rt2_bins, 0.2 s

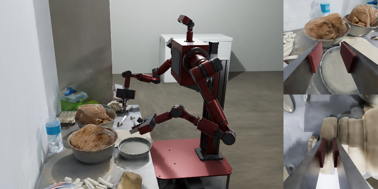R 456 -327 45, 17 39 -90, 92 -40 0, 12. L 429 407 193, 80 -33 -50, -38 -93 0, 34. Camera 522 1775 917, -10 -93 -34, -99 11 0

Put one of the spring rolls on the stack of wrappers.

0 125 139 150 128 128 128 224 128 128 128 128 128 128 160
